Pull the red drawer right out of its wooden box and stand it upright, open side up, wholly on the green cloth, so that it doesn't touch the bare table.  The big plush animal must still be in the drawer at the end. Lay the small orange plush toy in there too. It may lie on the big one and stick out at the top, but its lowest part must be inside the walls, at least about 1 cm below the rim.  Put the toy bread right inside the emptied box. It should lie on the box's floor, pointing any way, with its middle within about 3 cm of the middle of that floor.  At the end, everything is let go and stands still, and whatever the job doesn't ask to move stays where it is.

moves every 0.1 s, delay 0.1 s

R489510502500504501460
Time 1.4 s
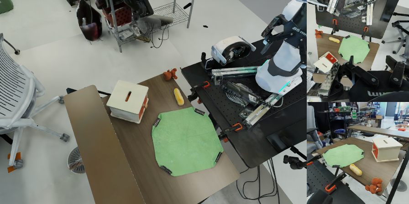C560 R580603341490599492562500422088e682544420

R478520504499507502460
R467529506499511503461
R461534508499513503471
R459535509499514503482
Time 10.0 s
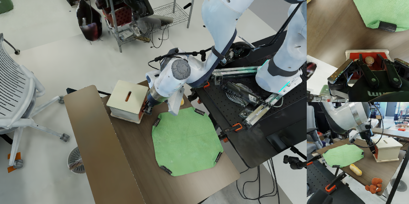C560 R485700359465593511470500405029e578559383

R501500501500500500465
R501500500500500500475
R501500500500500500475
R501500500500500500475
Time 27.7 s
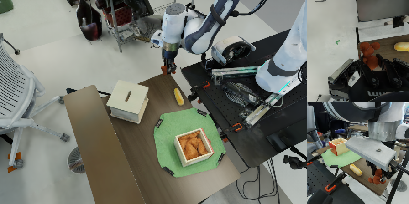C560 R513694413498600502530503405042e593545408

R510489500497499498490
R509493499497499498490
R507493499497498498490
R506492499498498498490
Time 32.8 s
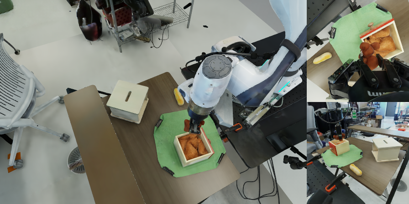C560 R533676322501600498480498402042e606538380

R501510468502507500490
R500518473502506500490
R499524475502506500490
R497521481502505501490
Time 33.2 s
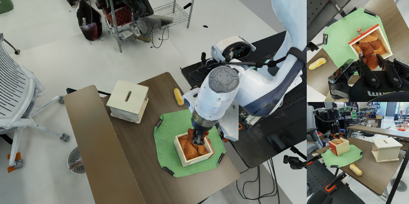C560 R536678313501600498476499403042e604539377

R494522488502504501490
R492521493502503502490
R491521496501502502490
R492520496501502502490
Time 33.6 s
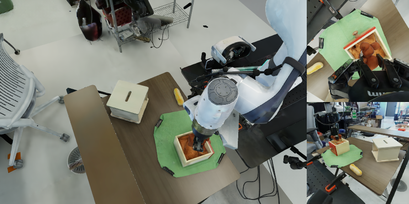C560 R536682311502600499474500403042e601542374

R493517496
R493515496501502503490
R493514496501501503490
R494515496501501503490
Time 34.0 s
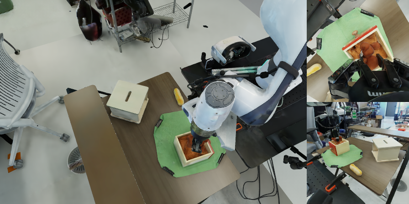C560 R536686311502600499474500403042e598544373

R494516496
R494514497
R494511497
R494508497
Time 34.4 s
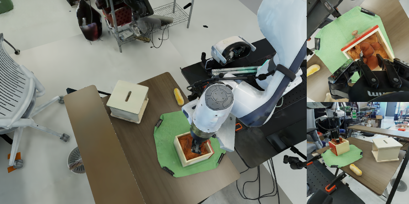C560 R536688311502600499474500403042e597544373

R494506496501502502490
R494506496501502502490
R495505496
R497505498
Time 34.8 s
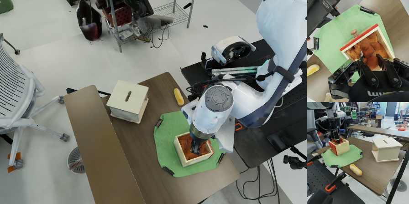C560 R535689311501600500473500404042e597545372

R498503499
hold
hold
hold
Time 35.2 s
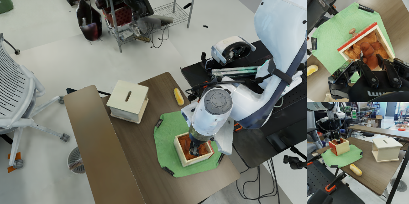C560 R534690310500600500472500404042e596546371

hold
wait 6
R501499501500500500516
R501499501500500500516
R501499501500500500516
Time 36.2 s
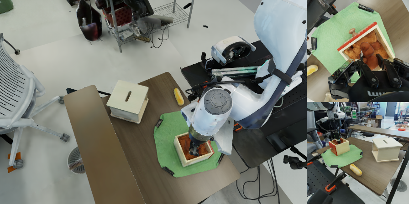C560 R534690310500600500472500404047e596546371

R501499501500500500511
hold
hold
hold
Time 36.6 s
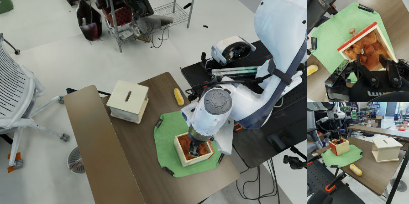C560 R534690310500600500472500404058e596546371

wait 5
R501486501
R501473501
R501460507501502501500
R502452513501505501500
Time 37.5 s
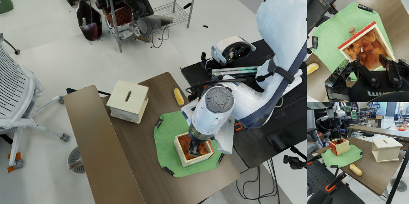C560 R533683310498600500472500404058e600543373

R503465526502512503500
R504481535504518505500
R504499544505522506500
R503509548506523507500
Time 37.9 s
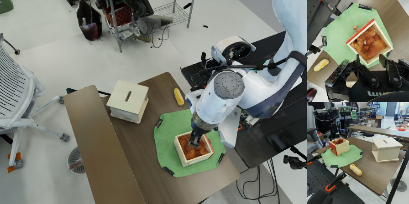C560 R533676318494600504458501409058e606539376

R501513547505523508500
R500513546504523509500
R500508531502517507500
R499507531503516507500
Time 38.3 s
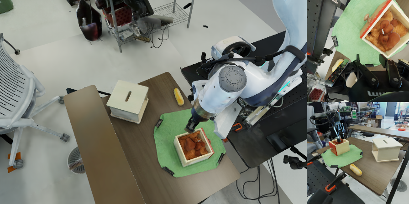C560 R533681333489599512439502421058e608537378

R498507533504518507500
R498506526503514506500
R498507527504516505500
R498507528505518505500
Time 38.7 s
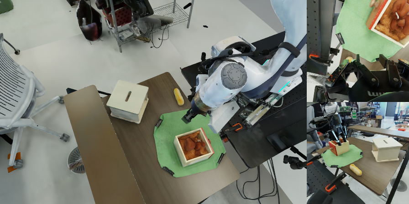C560 R533683342486597518427502432058e609537379

R497508533507521506500
R497509537509522506500
R497510536509521505500
R497510532508519504500
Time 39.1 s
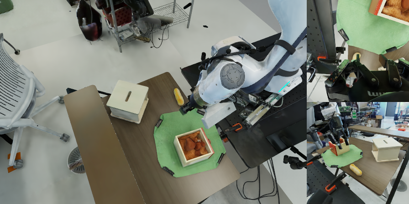C560 R533684353485595527414501449058e609537379

R496510527507516503500
R496509518506511502500
R496509514505509502500
R495509512505507501500
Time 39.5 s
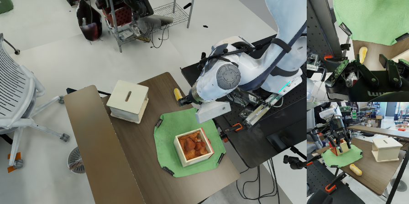C560 R533686360487593533408500462058e608537379

R495509511505506501500
R494508511505506501500
R493508510505505501500
R493508509504505501500
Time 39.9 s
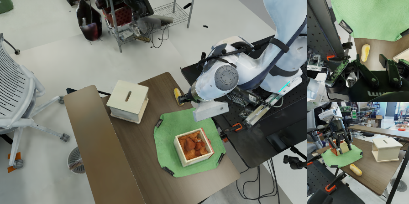C560 R534687364488592537405500469058e607537379

R492508509504505501500
R492507507504504501500
R492506505504502501500
R492506502504501500500
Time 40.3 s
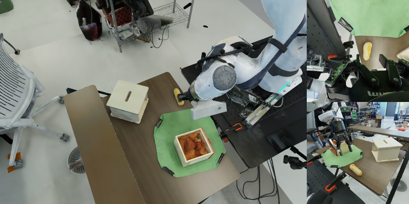C560 R534687366489592538404500472058e607537379

R492505500503500500500
R491505500
R491505500
R492505500
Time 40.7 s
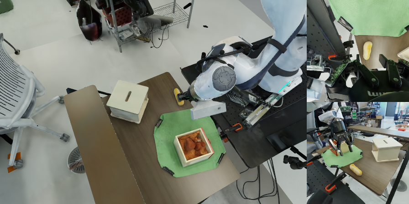C560 R533688366489591539404500473058e606538378

R494504499
R497503499
hold
hold
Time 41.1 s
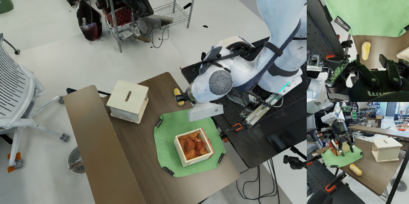C560 R531689366489591541404500472058e604539377

R501498501
R501498501
R501498501
R502498500
R502498500
R502498500
R502498500
R502498500
R500508504
R499518508
R498532513
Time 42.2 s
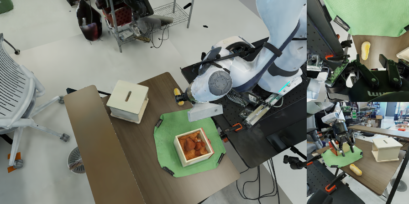C560 R531690368488590542404500472058e602540376

R497545516499501500500
R497542512
R496541509
R493538506
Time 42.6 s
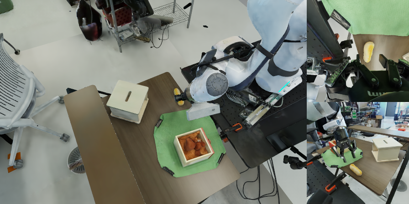C560 R532699372489590542404501473058e598544374

R491533505
R491530504
R492523502
R493517499
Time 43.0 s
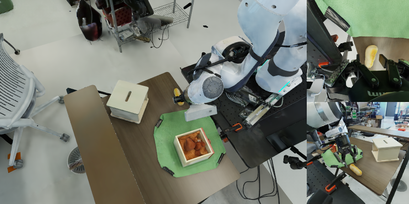C560 R531705374489590542404501473058e594547373

R494512498498500500460
R495509497498500500460
R496508499498500500460
R498506500499500500460
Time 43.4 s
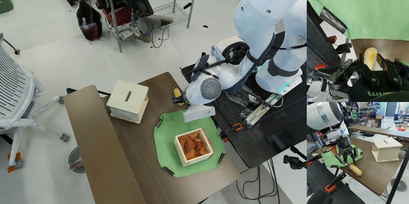C560 R530707373488590541404500473031e592549372

R499504501499500500465
R500503501500500500472
R501503501500500499472
R501503501500500499472
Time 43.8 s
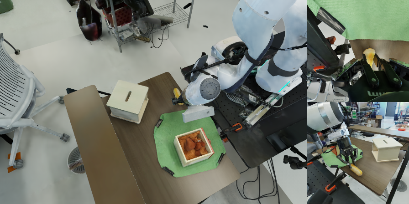C560 R529707374488591541404499473027e592549372

R502503500
R502503500
R502503500
R502503500
R502491500
R502480500
R502467501
R503455500
R504451500
R507453500
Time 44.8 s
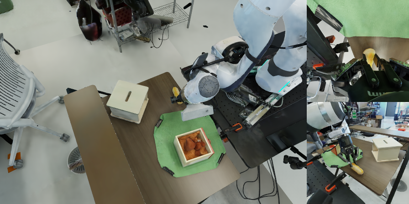C560 R527702374488591540404499474027e594547373

R511463501
R513473502
R514480502
R513484502
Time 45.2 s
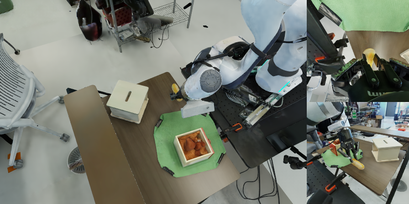C560 R526697374487591540404498473027e598543376

R512485501
R509485500
R505486499
R502490500
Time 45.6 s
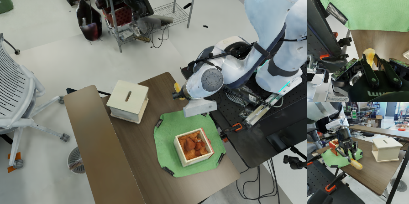C560 R530693374489591541404501473027e600542377

R500495500
hold
R499503500
R498504500
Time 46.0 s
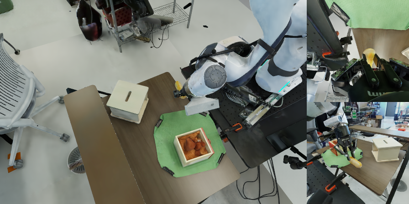C560 R530692374489591541404501473027e602540378

R498504500
R498504499
R498504499
R498504499
R498503499
R497503499
R496502499
R496501498
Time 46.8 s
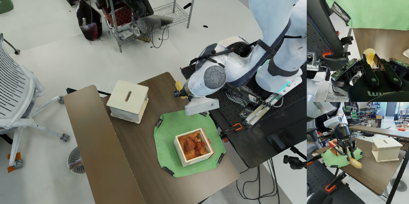C560 R530693374489591541404501473027e601541378

R497500498
R498500499
hold
hold
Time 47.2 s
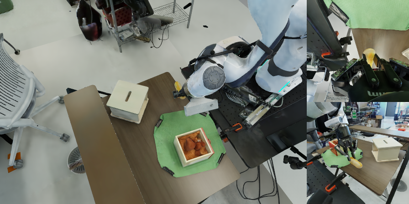C560 R529693374489591541404501473027e601541377

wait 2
R497501496500496501490
R494501493500491501490
R488502488501483501490
R484502485502477501490
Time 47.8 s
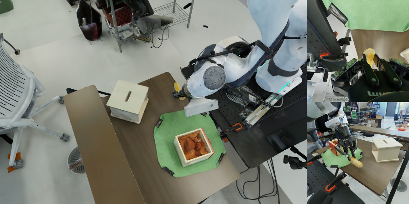C560 R527693372485591539406499465027e600541377

R481503483503473501490
R480503482503472501490
R480503483503471501490
R480503484504471501490
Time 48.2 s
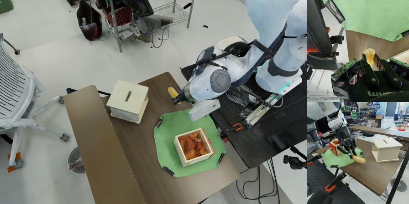C560 R522694366474590534418499442027e599543376

R478503482504471501490
R476503480503471502490
R475503478503470502490
R475504479503470502490
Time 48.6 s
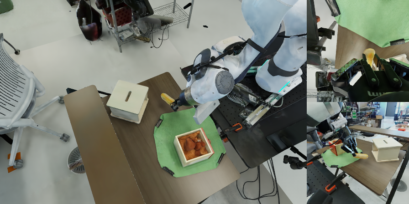C560 R516695360464589527437498422027e596545374

R476504482503470502490
R476504484503471502490
R470504488504474504490
R465505490505478506490
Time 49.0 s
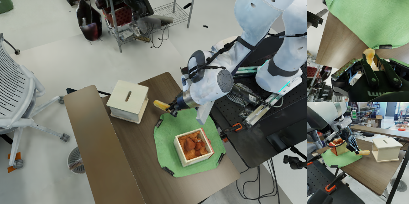C560 R511696356457588519458498409027e593547373

R457505497506486509490
R453507503505492512490
R456507505504496512490
R453507510504498513490
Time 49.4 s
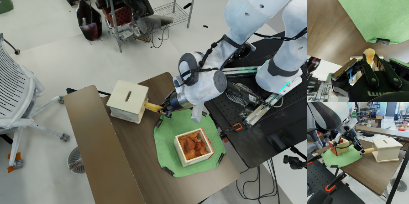C560 R498697356446582518469500405027e588553370

R452506512504499513490
R462505509503499510490
R464505509503500509490
R467505507502500508490
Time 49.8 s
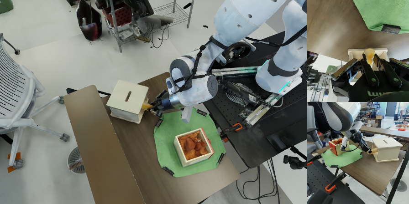C560 R487699360439576521469500405027e584558369

R469504506502499508490e485514507
R472506505502499507490e484513510
R476506505501499505490
R480505504500499504490
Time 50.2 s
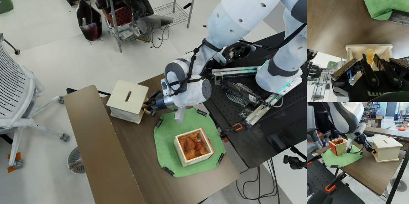C560 R481701362435573522468501405027e580561370

R483504503500499504490
R485503501500499503490
R486504500500499503490e491507510
R487504500e491507511
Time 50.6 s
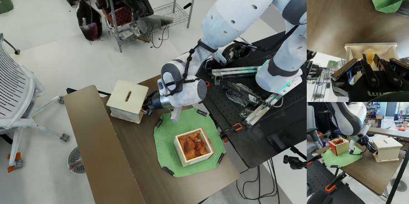C560 R478702362434572522468500405027e578563371

R487504502
R490502503
R492500502502498502490
R494500500502498501490
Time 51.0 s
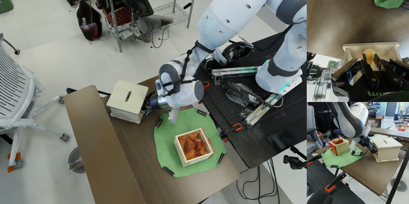C560 R476703363434572522467499406027e576565373

R495500499502497501490
R496500499502497501490
R496500499502497501490
R497500500
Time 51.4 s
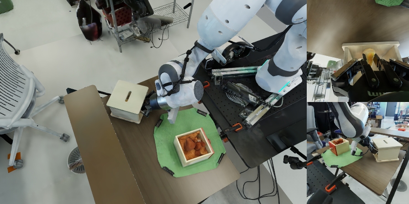C560 R475703363433571522468499405027e576565373

R498500501
hold
hold
hold
